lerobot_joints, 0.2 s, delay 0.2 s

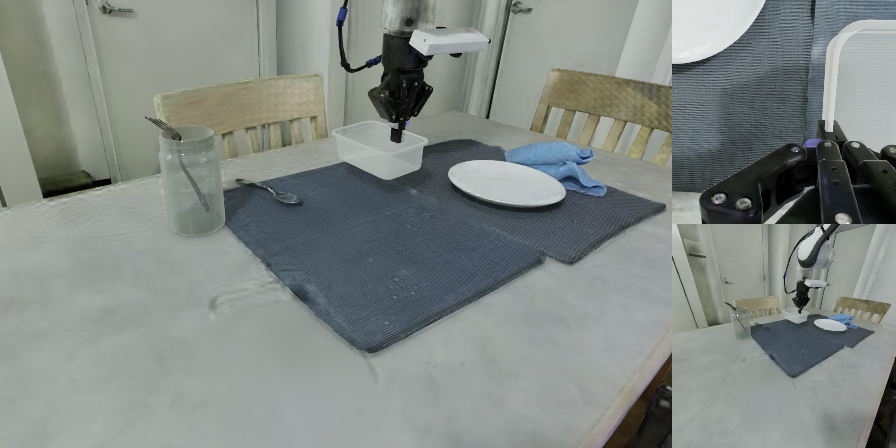R joints -12 41 8 -92 -8 133 2, 689 -63 91, -1 -1 -100, 7 100 -1, 3. Camera 180 517 321, 66 -58 -47, -64 -76 4
{"j1.pos": -11.8, "j2.pos": 41.2, "j3.pos": 7.7, "j4.pos": -91.9, "j5.pos": -7.9, "j6.pos": 132.9, "j7.pos": 1.8, "grip.pos": 3}

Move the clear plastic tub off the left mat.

{"j1.pos": -12.4, "j2.pos": 49.3, "j3.pos": 8.1, "j4.pos": -80.8, "j5.pos": -8.1, "j6.pos": 130.2, "j7.pos": -3.8, "grip.pos": 0}
